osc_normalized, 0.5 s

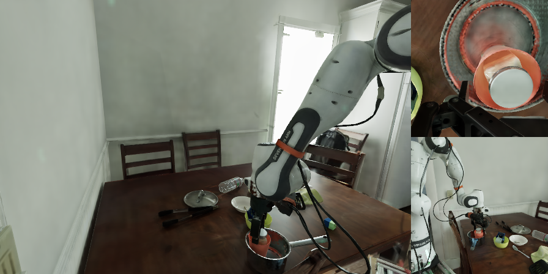R 425 -52 93, 0 1 -100, -17 98 1, 89. Camera 203 567 598, 59 -77 -22, -79 -61 2

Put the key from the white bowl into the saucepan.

[0.373, -0.508, 0.191, -0.001, 0.000, -0.456, -0.02]
